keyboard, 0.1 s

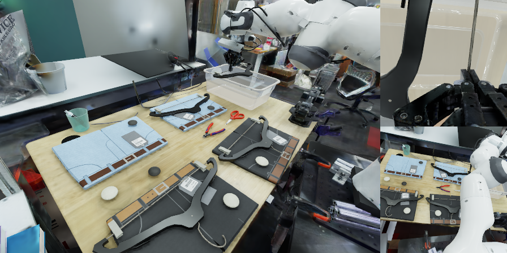R 267 312 1100, 2 99 17, -74 -10 66, 5. Camera 481, 4 56 83, 100 -7 0

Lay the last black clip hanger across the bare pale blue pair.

> a9 r1 s12 q3 x4
